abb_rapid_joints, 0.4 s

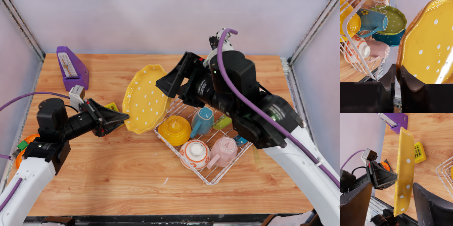R joints 41 88 107 -43 2 50, 319 0 407, 71 57 -41, 18 -71 -68, 62. L joints -5 68 43 3 44 -73, 313 135 251, 60 -75 -27, 17 -21 96, 5. Camera -14 13 891, 47 -2 -88, 0 -100 2
T_ROB_R: MoveAbsJ [41.3,88.3,106.7,-42.6,2.2,49.5], vmax, fine, tool0;
T_ROB_R: g_MoveTo 62.1;
T_ROB_L: MoveAbsJ [-5.3,68.3,42.9,2.9,44.1,-73.5], vmax, fine, tool0;
T_ROB_L: g_MoveTo 5.5;

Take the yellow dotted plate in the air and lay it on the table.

T_ROB_R: MoveAbsJ [38.7,85.4,104.5,-47.4,3.3,48.9], vmax, fine, tool0;
T_ROB_R: g_MoveTo 62.3;
T_ROB_L: MoveAbsJ [0.1,68.9,46.1,-8.8,52.5,-57.1], vmax, fine, tool0;
T_ROB_L: g_MoveTo 0.0;
